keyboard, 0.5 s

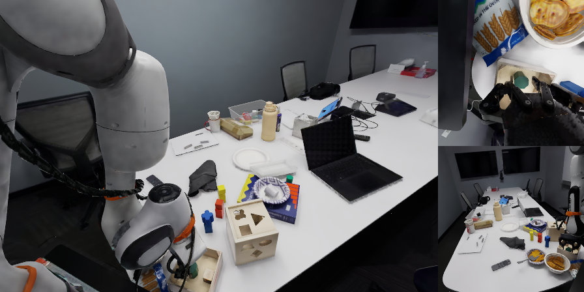R -139 642 289, 0 100 1, 10 -1 100, 54. Camera 683, -4 55 84, 100 7 0

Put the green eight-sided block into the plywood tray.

> a1 r66 s1 k3 j3
